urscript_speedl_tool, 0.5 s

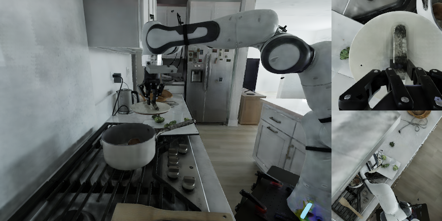R -66 195 762, 0 100 1, -85 0 -52, 24. Camera 421, 1 30 95, 100 -2 0

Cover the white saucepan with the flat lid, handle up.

speedl(in_tool([0.101, 0.139, 0.001, 0.02, 0.03, -0.05]), a=5)
rq_move(254)
